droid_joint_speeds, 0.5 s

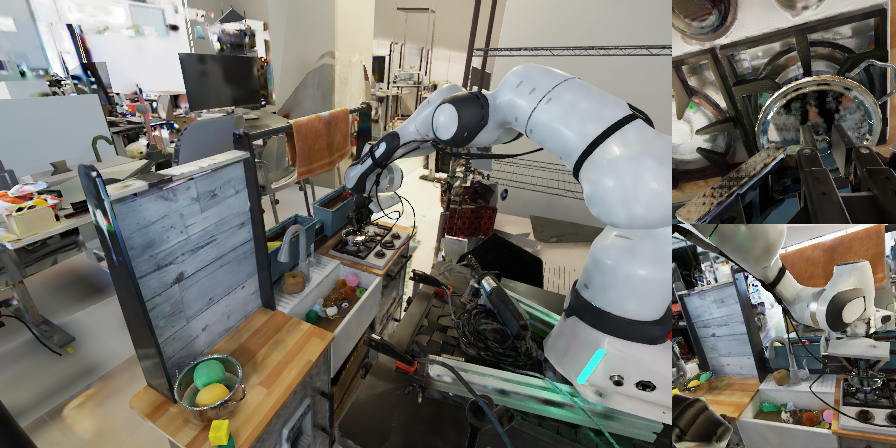R joints -31 70 2 -66 5 147 -25, 685 -387 85, 20 -3 -98, 18 98 1, 16. Camera 143 604 669, 49 -75 -44, -84 -54 0

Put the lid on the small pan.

[0.00, 0.00, -0.01, 0.00, 0.01, 0.00, 0.00, 1.00]
